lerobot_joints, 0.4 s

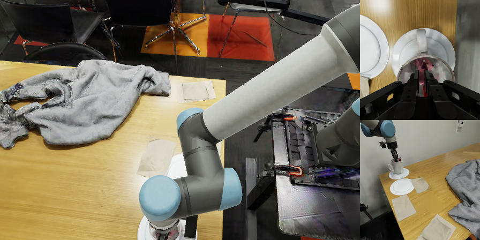R joints -162 -59 102 -133 -90 -161, 533 314 128, -1 0 -100, 2 100 0, 9. Camera 482 434 878, 6 -52 -85, -99 -12 0
{"j1.pos": -162.1, "j2.pos": -59.0, "j3.pos": 102.1, "j4.pos": -132.9, "j5.pos": -89.9, "j6.pos": -161.0, "grip.pos": 11}

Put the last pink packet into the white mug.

{"j1.pos": -162.1, "j2.pos": -59.1, "j3.pos": 102.0, "j4.pos": -132.9, "j5.pos": -89.9, "j6.pos": -161.0, "grip.pos": 3}
